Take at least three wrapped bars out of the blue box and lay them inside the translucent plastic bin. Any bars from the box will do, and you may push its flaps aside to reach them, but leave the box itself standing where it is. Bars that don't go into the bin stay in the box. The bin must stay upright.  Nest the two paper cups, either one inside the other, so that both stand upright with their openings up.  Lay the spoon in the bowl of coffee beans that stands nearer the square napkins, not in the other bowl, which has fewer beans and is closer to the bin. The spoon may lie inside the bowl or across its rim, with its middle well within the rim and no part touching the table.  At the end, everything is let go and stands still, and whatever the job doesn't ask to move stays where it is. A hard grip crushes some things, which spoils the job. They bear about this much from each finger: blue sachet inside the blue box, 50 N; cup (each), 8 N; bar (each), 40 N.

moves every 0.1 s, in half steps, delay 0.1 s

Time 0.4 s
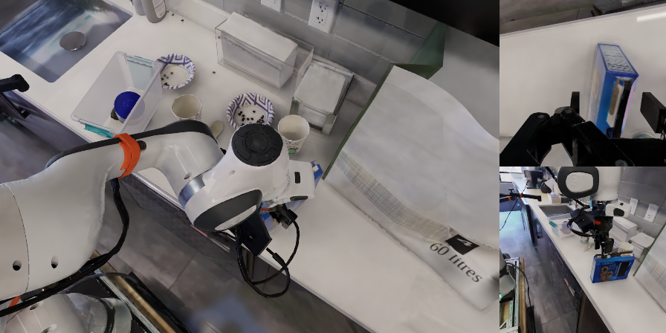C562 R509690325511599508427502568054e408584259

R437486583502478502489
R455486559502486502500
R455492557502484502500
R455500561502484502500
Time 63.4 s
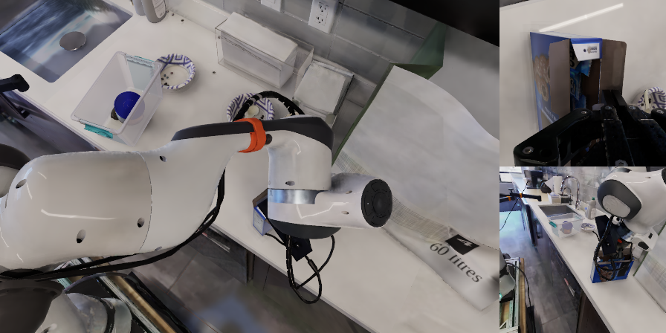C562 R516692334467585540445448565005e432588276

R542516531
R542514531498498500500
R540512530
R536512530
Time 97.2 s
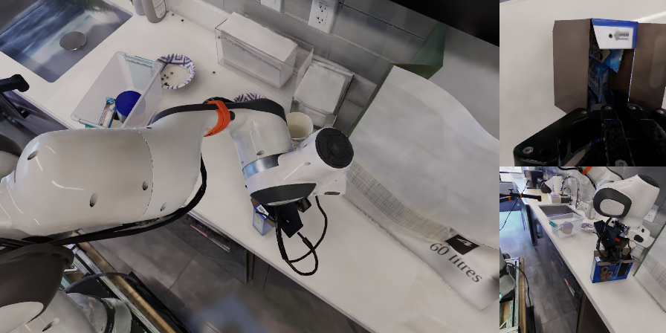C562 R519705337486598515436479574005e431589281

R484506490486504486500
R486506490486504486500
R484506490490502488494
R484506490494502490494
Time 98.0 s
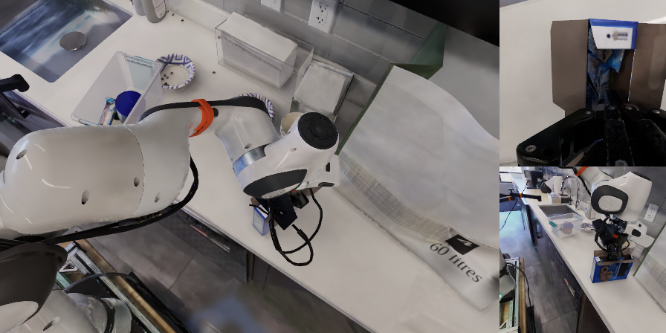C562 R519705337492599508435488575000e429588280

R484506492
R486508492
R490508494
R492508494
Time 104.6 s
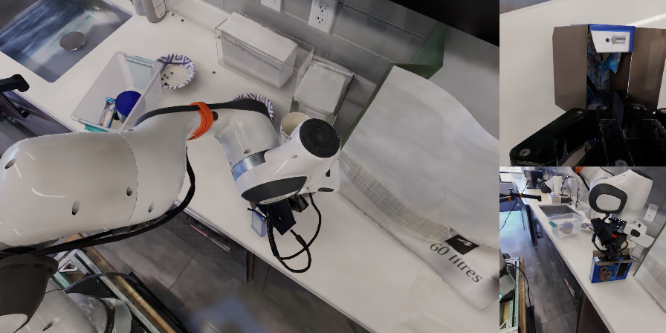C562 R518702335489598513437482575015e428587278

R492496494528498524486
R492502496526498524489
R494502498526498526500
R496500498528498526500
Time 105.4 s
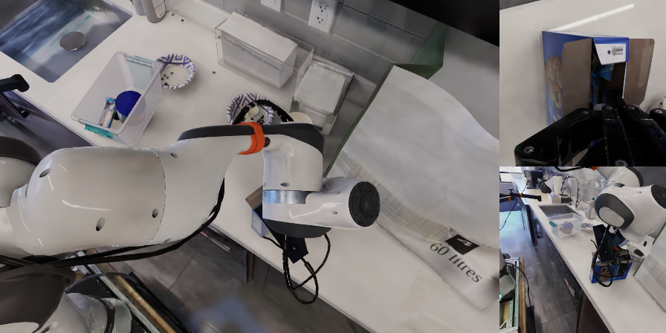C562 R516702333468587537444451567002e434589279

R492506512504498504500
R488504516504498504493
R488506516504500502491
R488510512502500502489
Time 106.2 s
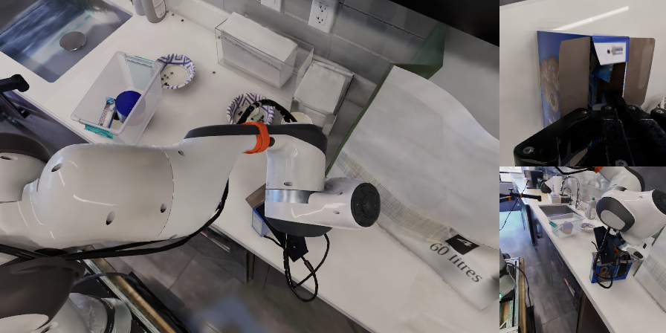C562 R515703335466586538444450566005e435590280

R494502506
R496502504
R496502502
hold
hold
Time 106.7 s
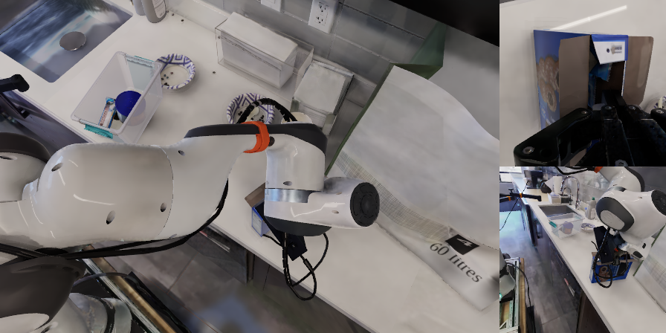C562 R515703336466586538444449565005e435590280

hold
hold
hold
hold
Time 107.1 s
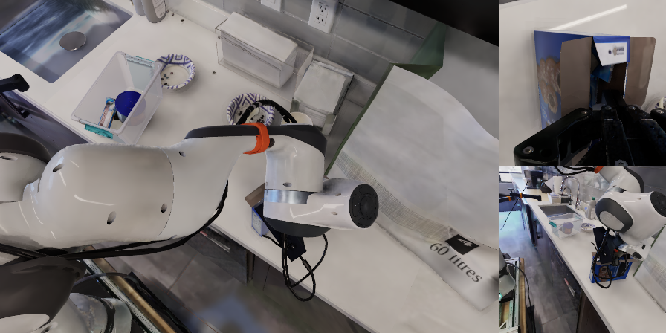C562 R515704336466586539445449566005e435590280

hold
hold
hold
hold
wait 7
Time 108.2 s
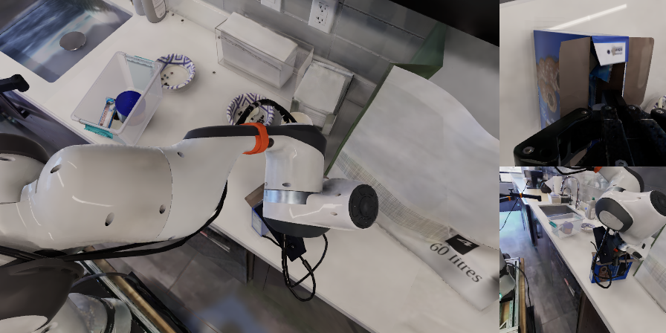C562 R514704336467586539444449565005e435590280

hold
R500504500
R500506500
R500508500
R500510500
R502512500
R502512500
R502512500
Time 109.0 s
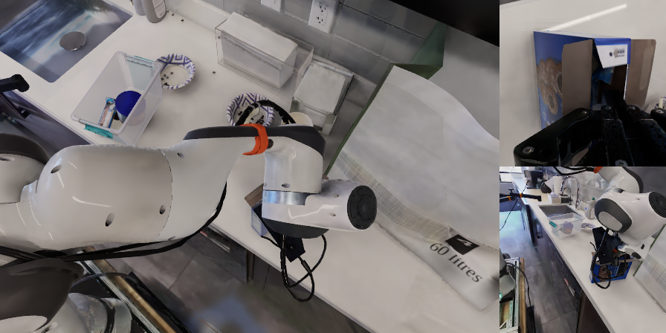C562 R514704336467586539445449565005e435590280

R502512500
R502512500
R502512500
R502512500
R502512500
R502512498
R502512498
R502510498496500498494
R502510498492500494514
R502508498490498492500
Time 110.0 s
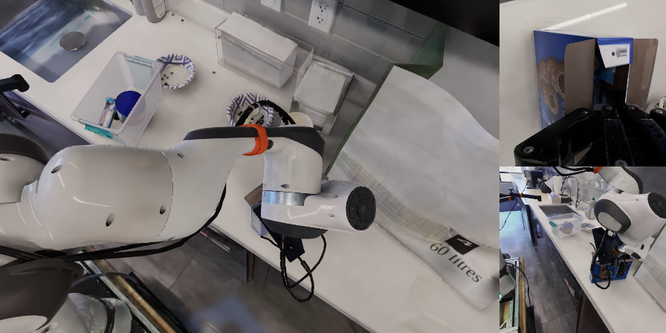C562 R514705336467586539444449565003e435590280

R500506496486498490500
R496504498484500492496
R492504500482500492500
R494504498486500494500
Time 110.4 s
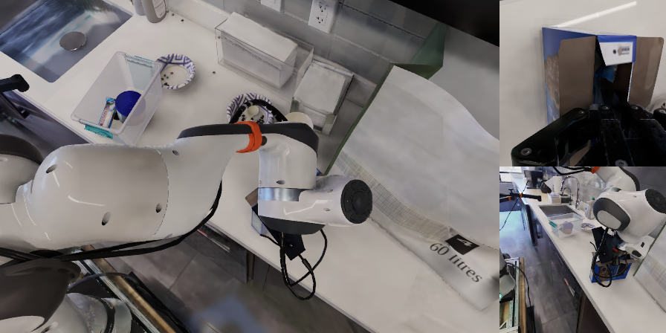C562 R515705336471589536442454567008e434589280

R494502498490502496500
R496498494492502498500
R496498490492502500500
R496498490492502500500
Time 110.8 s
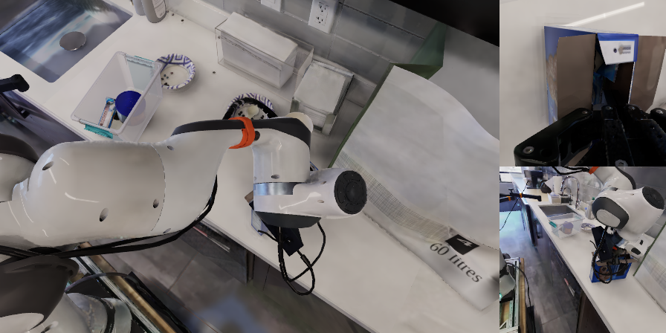C562 R515706337473590534440457568004e433589280

R494498494
R496498496
R496498496
R498498496
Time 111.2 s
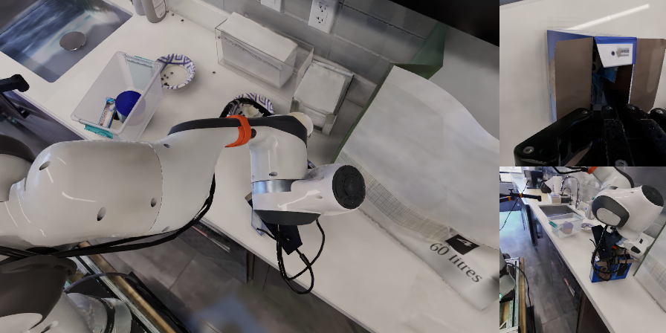C562 R515706336473591531441459569004e433589280

R498498498
hold
hold
hold
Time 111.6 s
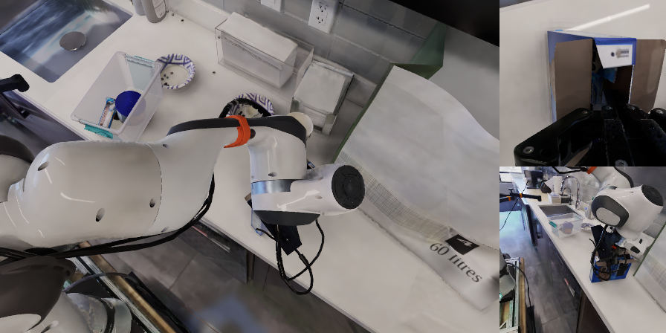C562 R515706336473591531441459570004e432589280

hold
R500498498498500498495
R502498498496500494514
R502500498492500492500
R502500500490500490500
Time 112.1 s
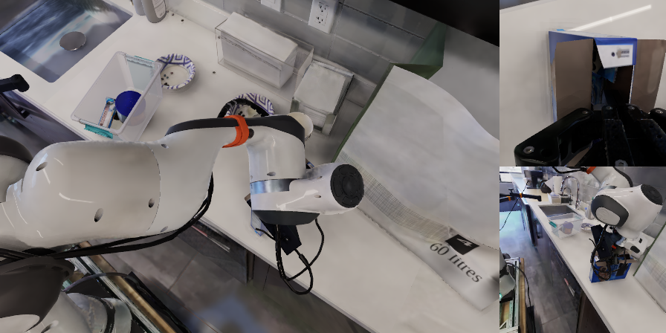C562 R515706335474592529440461570006e432589279

R502500502490500490496
R500502504490500490495
R502502502492500490495
R504500502492502490500
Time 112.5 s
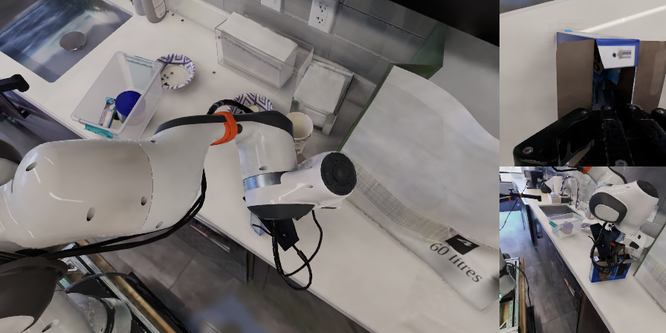C562 R515706335478595524438468572005e430588279

R504498502492502490500
R506496504490502490500
R500500500500500500494
R500500500500500500514
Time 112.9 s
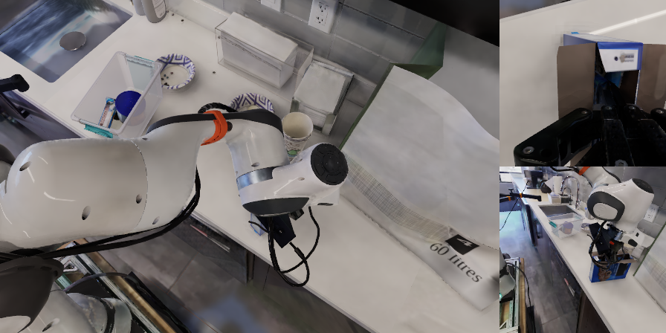C562 R514707334482596519438473573005e429588278

hold
hold
R504498502500500498495
R506496502496500494495
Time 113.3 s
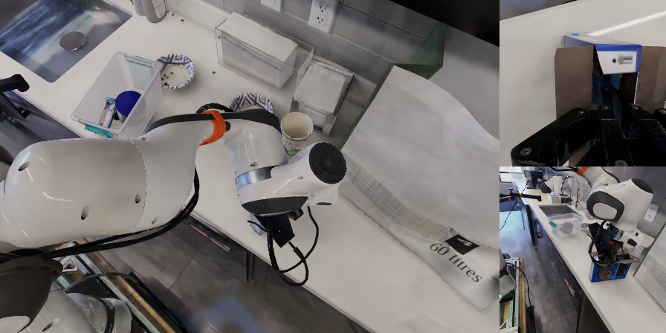C562 R514707334482596519438474574010e429588278

R508496502494500492495
R508496504492500490500
R508494506492500490500
R508494506492500488500
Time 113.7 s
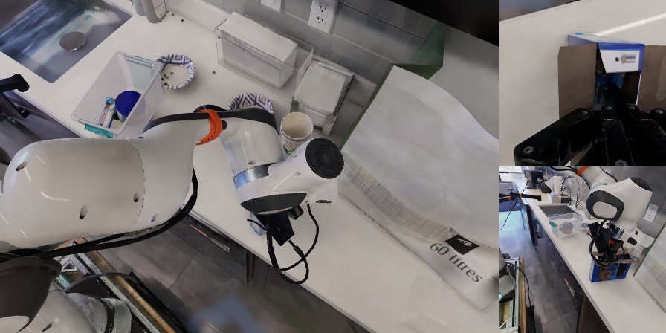C562 R515707334484597516437477574004e429588278

R500500500500500500500
R500500500500500500495
R502500500500500502514
hold
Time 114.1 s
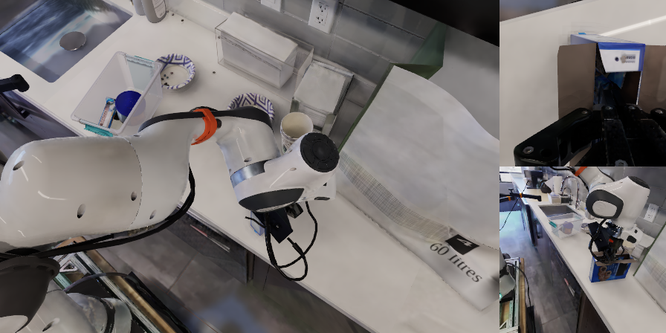C562 R515707334486598514436480574004e428587278

R504498502
R504498502502500500495
R502498502502500500494
R502498502502500500495
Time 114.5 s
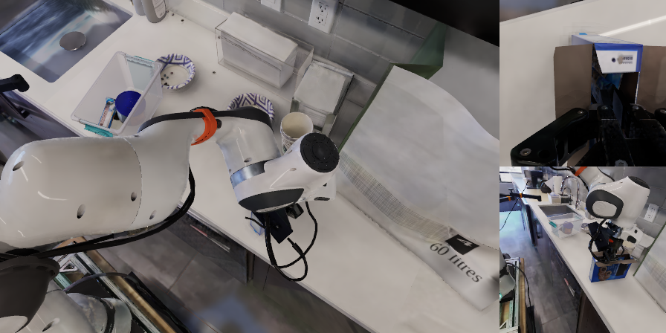C562 R515707334486598514436480574008e428587278

hold
hold
hold
R502498502502500500490
hold
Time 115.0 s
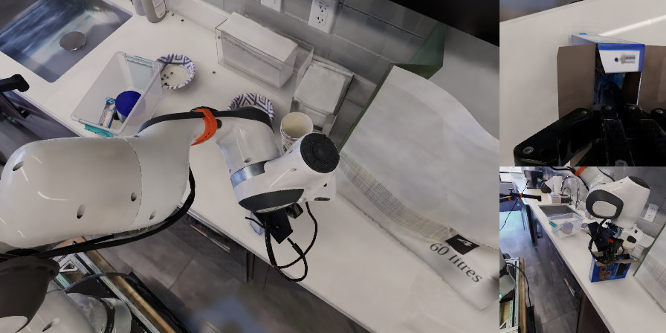C562 R515707334486598514436480575004e428587278

R502498502500498500495
hold
hold
hold
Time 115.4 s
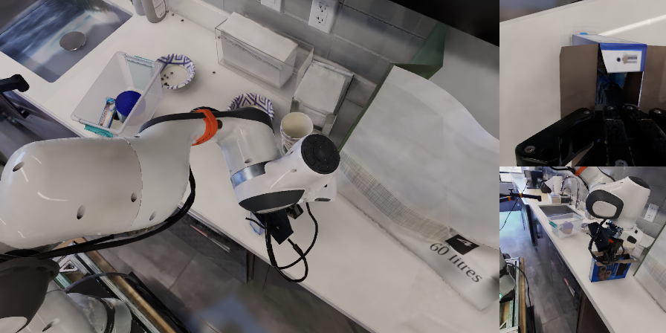C562 R515707333486598514436480574002e428587278

hold
hold
hold
hold
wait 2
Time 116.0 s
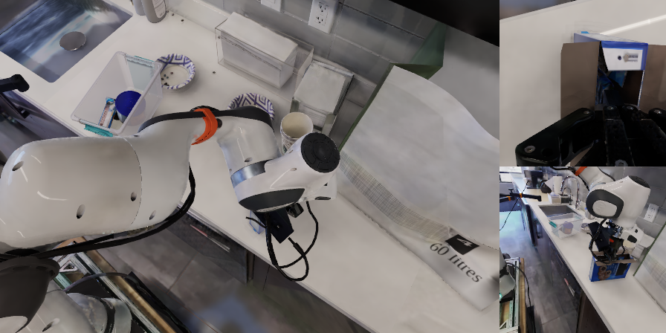C562 R515706334486598514436480574002e428587278

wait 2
R500500500496502498498
R498498500492502494498
R498498502490504490498
R498496502488504488498
R498482504488506486498
R498470504488506484498
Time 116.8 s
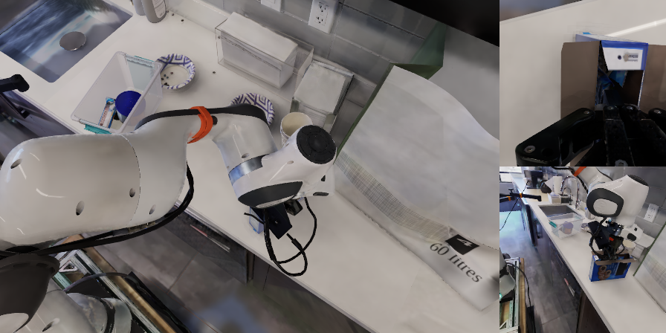C562 R515706334488599510435485575001e427587277

R496442506488504482498
R496420508488504482498
R492400508488504484498
R490390506488504486498
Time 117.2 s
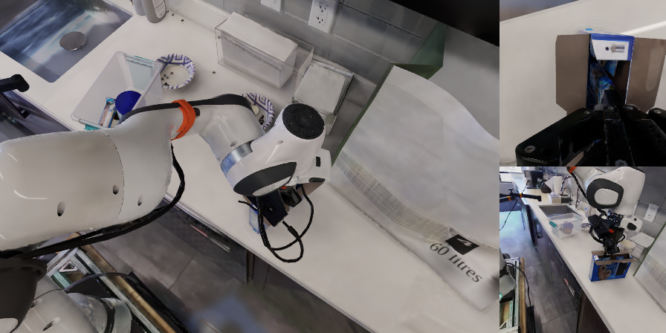C562 R515699336495600504435493576001e425586275

R490370500492504490498
R492356494494504492498
R492348488500504490498
R490344484504504488498
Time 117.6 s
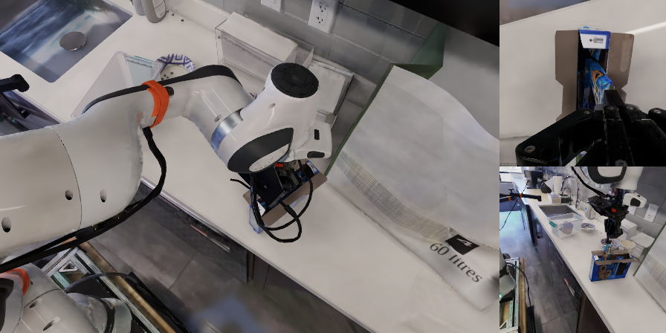C562 R514678337499600501435498576001e418585268

R480378490504494492498
R472412498500486496498
R460446512496476500498
R454468525494468502498
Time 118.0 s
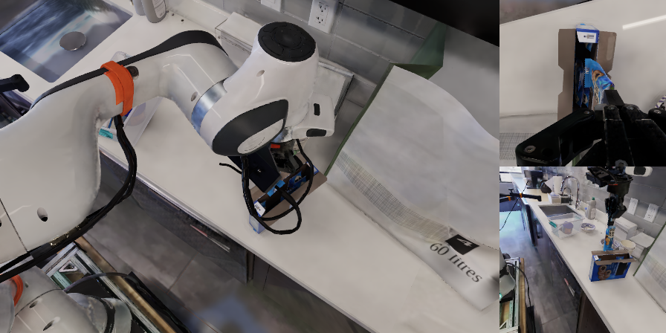C562 R510660337501600505431497573001e414584263

R442478537494460504498
R435480545494454506498
R450484535496464504498
R444486537496464506498
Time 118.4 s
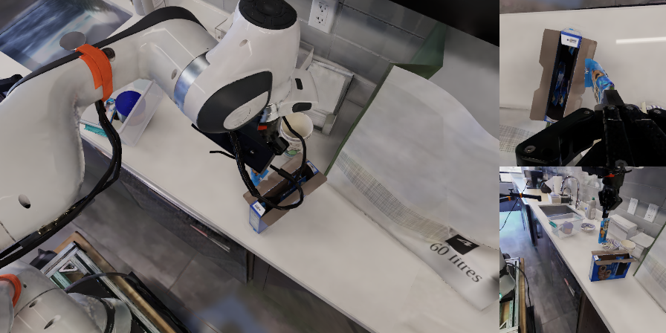C562 R502657342498600502420497560001e413584262

R438488539498460508498
R448492533498466506498
R442494539500464506498
R437496543498460508498
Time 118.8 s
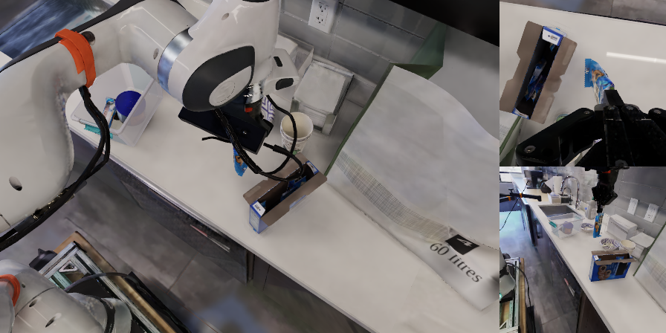C562 R493656348495600499409496542001e412584263

R446498535500468508498
R440500541498464508498
R439502545498460508498
R450504539498468506498
